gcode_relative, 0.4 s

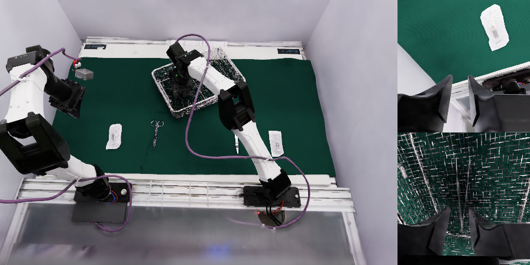R 429 53 27, 24 28 -93, 35 -92 -18, 32. L 240 406 163, 17 -8 -98, -40 -92 0, 28. Camera -185 -47 869, 45 1 -89, 3 -100 0

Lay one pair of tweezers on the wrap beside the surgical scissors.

T1 G91 G1 X0.1 Y0.3 Z1.0 A0.0 B0.0 C0.0 S32.1
T2 G91 G1 X0.0 Y0.0 Z0.0 A0.0 B0.0 C0.0 S27.8
